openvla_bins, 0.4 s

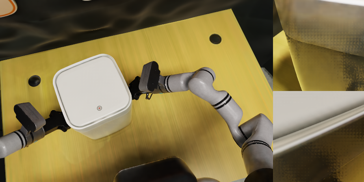R -36 -7 881, -72 8 69, 20 -93 32, 0. L -248 92 846, 50 -26 82, 71 66 -23, 0. Camera 977, 0 -34 -94

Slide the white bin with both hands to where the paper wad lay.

143 129 128 128 130 132 0 142 126 129 129 130 132 0
